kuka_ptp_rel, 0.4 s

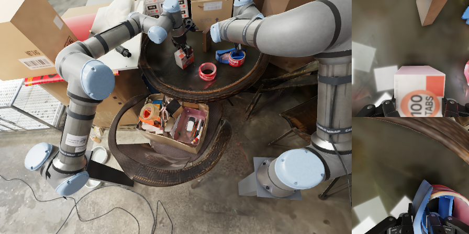R joints -69 -128 -85 -58 87 106, 695 -365 36, 1 -4 -100, -100 -9 0, 21. L joints -119 -145 -50 -70 89 15, 671 -60 68, 6 -7 -100, -70 -71 0, 64. Camera -122 -203 848, 43 18 -89, 8 -98 -16

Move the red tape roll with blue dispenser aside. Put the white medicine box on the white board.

R: PTP_REL {A1 -0.05, A2 0.94, A3 0.91, A4 -1.95, A5 0.01, A6 -0.83}
R: GRIP(0.1)
L: PTP_REL {A1 0.01, A2 0.94, A3 1.26, A4 -2.20, A5 0.04, A6 -0.57}
L: GRIP(21.4)
